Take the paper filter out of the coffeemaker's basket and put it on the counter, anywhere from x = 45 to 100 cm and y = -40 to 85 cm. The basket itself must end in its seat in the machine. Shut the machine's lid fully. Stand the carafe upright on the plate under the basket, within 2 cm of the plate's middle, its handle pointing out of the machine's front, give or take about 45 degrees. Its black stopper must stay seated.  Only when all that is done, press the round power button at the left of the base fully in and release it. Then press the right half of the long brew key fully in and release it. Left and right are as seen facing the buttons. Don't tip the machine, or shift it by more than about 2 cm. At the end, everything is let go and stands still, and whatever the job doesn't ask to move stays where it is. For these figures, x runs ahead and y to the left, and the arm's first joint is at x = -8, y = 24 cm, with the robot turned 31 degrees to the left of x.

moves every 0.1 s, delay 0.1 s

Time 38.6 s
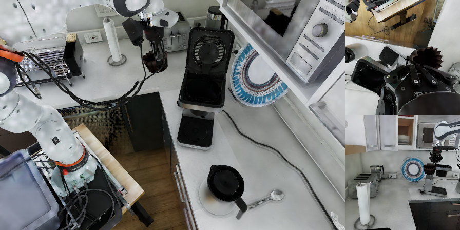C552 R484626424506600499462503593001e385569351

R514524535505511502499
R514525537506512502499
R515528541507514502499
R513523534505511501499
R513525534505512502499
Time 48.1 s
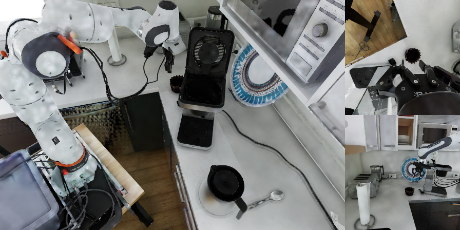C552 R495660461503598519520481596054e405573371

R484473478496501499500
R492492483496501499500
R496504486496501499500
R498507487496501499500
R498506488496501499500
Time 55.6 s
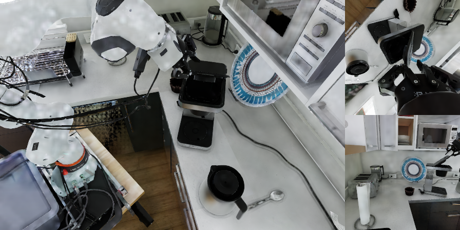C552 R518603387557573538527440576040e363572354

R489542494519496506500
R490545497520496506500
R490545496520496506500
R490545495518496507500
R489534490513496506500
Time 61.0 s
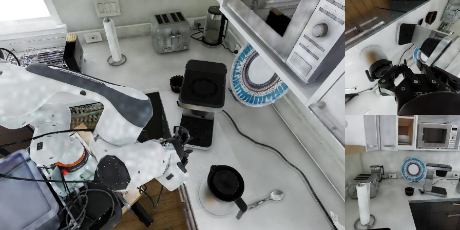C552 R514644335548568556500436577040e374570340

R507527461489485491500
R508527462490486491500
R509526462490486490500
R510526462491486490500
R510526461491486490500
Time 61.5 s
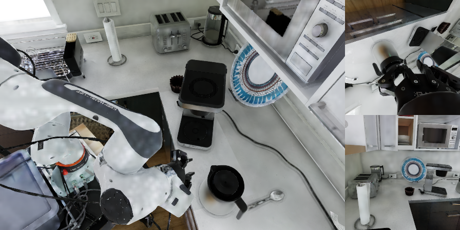C552 R515655320547571553482449584040e385570339

R511526460491487490505
R512526460490487489505
R512526460490487489500
R515526460490486489500
R517527458489486489500
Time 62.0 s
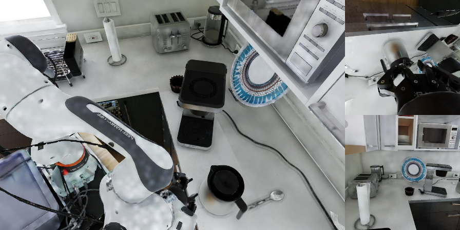C552 R517666306547572551465463586045e399571341

R518524460490487489500
R526523462489486489500
R533522464489485488500
R533518470490487489500
R541515476491487490500
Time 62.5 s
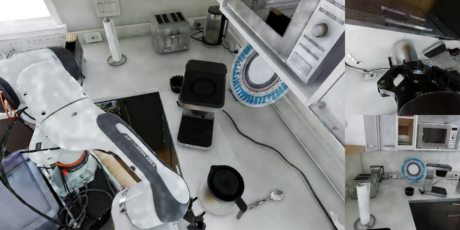C552 R523674293549573547449479584045e416575342

R546512481491487489500
R545508485492488490500
R548506487493488490500
R547505488494489490500
R545504489494490490500
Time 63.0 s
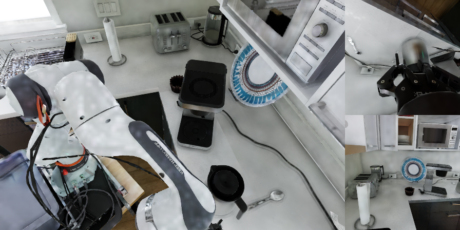C552 R537678289549575545438494578045e430582342

R534503491497492492500
R529503492497493493500
R526502493498493493500
R525501494499494492500
R523501495499494493500
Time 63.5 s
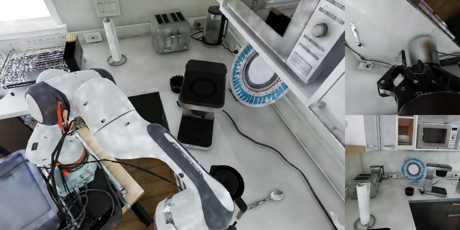C552 R547679287550576543432503574045e437588341

R520501496500495493500
R518501496500495494500
R517501497501495494500
R516501497501495494500
R516501497501495494500
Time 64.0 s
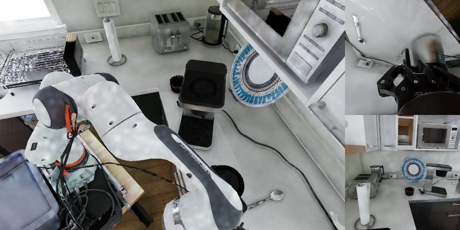C552 R552679286550576542430507571045e440590340

R513501497501496494500
R510501498502497494500
R508501499502497495500
R506501499503497495500
R506500499503497495500
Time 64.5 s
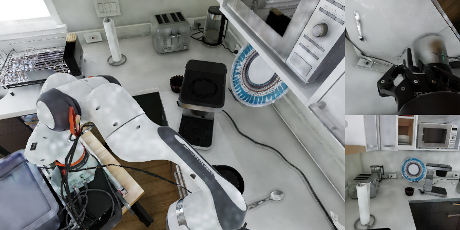C552 R555679286550576542429508570045e441592339

R505500499503497495500
R504501499502498496500
R503501499501499498500
R502500501
R502499502
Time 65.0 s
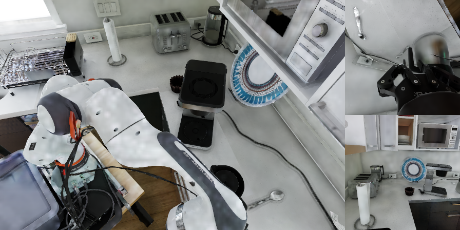C552 R556679285552573545428510569045e442593337

R501499502
hold
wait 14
R504507505500499500500
R509513509500498500500
R510513509
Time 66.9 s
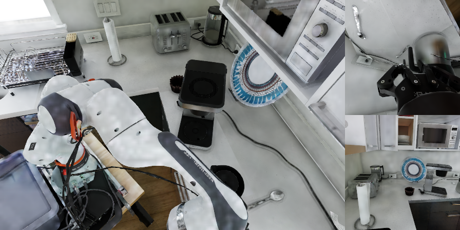C552 R556680286552572545428510568045e442593337

R513515510
R515514508
R516513506
R515509503
R515507501
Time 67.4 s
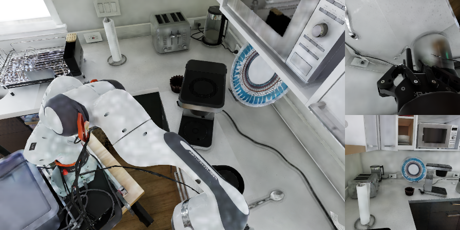C552 R558684290550573547426508567045e444595338

R515506501499499497500
R515505501499499497500
R515506501499499497500
R516507500498499497500
R515507500498499497500
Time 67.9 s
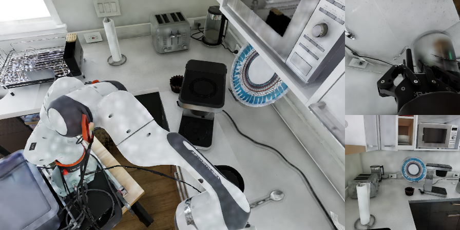C552 R559687292550573547426507567045e445596338

R513505499498499497500
R512502498498499497500
R511500497498500497500
R510499496499500497500
R510500497499499497500
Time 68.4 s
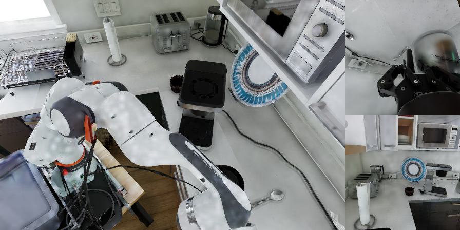C552 R561689293550573547426507567045e446597338

R510500497499499497500
R508500497
R506501497
R503501497
R501500497
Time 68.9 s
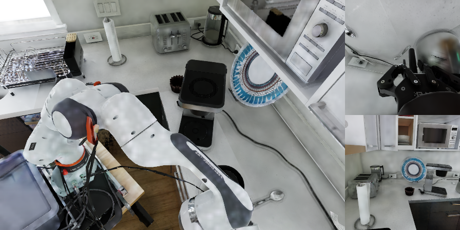C552 R563689292551572546426510567045e447598338

hold
hold
R499499502
R499499503
R499500503
R498499502
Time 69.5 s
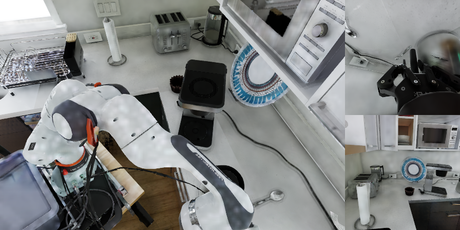C552 R563689291552572546426510567045e447599337

R498499501
R498499501
R498499501
R498499501
R498499501
R498499501
R498499501
R498499501
R498499501
R498499502500503500487
R497500502500506500487
R496500503500507500482
R496500503500508500492
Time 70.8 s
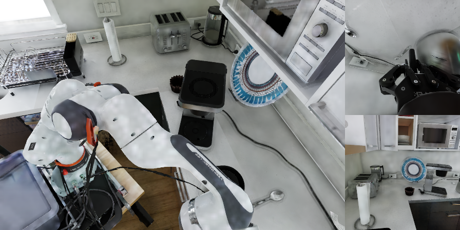C552 R563689292552572546427510567032e447598338

R496499504501508500469
R496498502501509500476
R497498501501508500479
R497498501500506500480
R497498501500505500481
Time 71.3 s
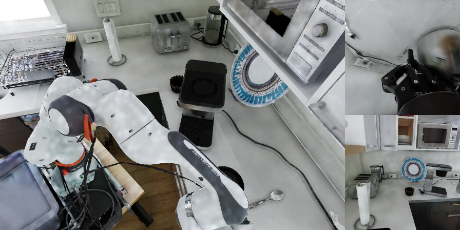C552 R563689293555571543431510572019e445596339

R498498501500504500482
R498498501500503500490
R499498501
hold
hold
